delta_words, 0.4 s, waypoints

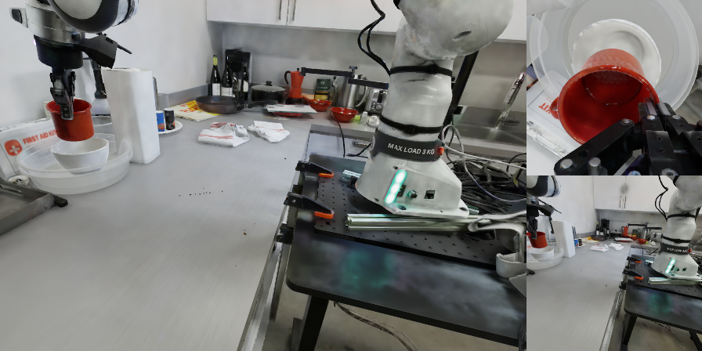R -446 175 596, -24 96 12, 37 20 -91, 5. Camera 373, 3 45 89, 100 -7 0

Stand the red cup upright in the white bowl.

R right 3 down 13 tipaway 0 close 4
